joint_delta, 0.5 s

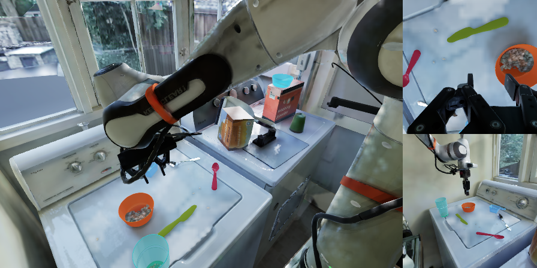R joints 7 1 23 -123 -9 117 44, 455 229 187, -5 -17 -98, 18 97 -17, 51. Camera 1 393 652, 66 -50 -56, -61 -80 0

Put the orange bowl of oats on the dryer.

R633820505841373360645489
